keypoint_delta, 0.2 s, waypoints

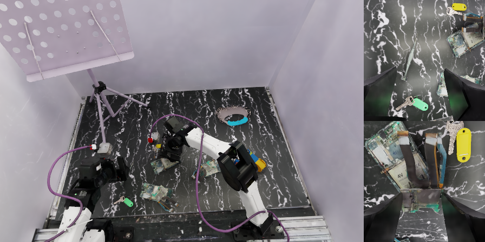R -74 927 429, -50 86 1, 9 3 100, 60. L -286 838 324, 17 63 76, 98 -21 -5, 76. Camera 974, -2 83 56, 100 3 0

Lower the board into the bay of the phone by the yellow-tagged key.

R512467505439455531473477509 L512509527527408524545476528
